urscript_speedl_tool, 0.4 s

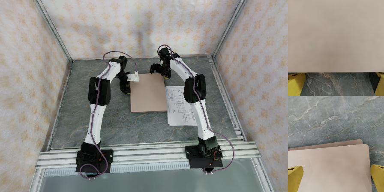R 107 862 723, -28 92 28, 94 31 -10, 93. L -103 900 647, 29 96 0, 6 -2 -100, 93. Camera 914, 0 85 53, 100 -1 0

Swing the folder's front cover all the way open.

speedl(in_tool([0.007, -0.039, -0.055, 0.39, -0.05, 0.10]), a=5) # right
rq_move(0) # right
speedl(in_tool([0.000, 0.000, 0.000, 0.00, 0.00, 0.00]), a=5) # left
rq_move(0) # left
